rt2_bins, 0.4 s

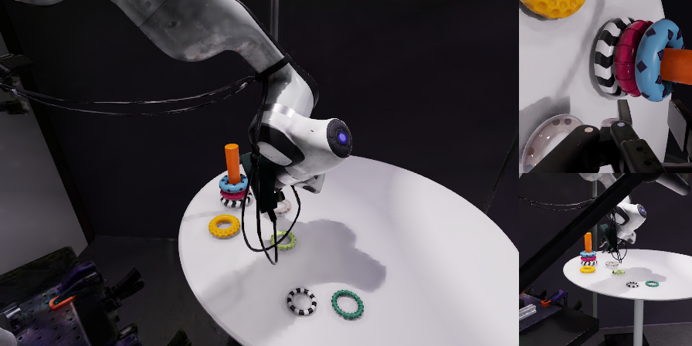R 625 -5 113, 14 75 -64, 13 63 77, 35. Camera 180 -472 501, 61 63 -48, 71 -70 -1

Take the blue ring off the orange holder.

0 124 142 122 129 128 128 156
